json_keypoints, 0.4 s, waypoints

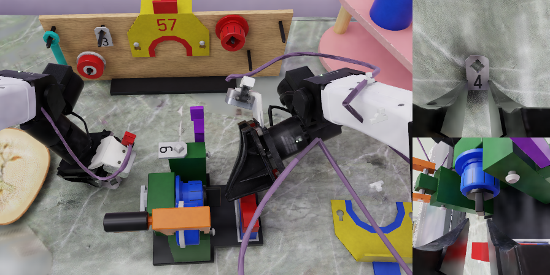R 262 -44 110, -35 90 -26, 67 5 -74, 24. L 326 200 17, -13 -48 -87, -97 25 1, 27. Camera 5 -10 706, 51 1 -86, 1 -100 -1
{"right": {"points": [303.7, -152.4, 140.9, 247.4, -45.2, 126.3, 276.7, -43.0, 94.1]}, "left": {"points": [342.0, 257.7, 121.3, 303.0, 206.2, 17.4, 348.8, 194.3, 16.9]}}

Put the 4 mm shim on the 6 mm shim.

{"right": {"points": [303.4, -152.3, 141.0, 247.0, -45.2, 126.3, 276.7, -43.0, 93.8]}, "left": {"points": [344.8, 258.8, 148.5, 312.7, 206.5, 43.8, 347.8, 197.1, 44.0]}}
